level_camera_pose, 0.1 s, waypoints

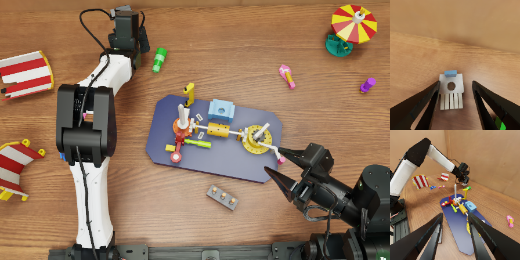R 159 631 156, -74 30 60, 63 2 77, 44. L -197 842 592, -16 66 74, 97 -3 24, 57. Camera 886, 0 94 33, 100 0 0
R540658289426530560563502577044 L451711398484566574597497524057

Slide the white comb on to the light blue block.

R540658289426531560563501577044 L449710398479565574596500527058
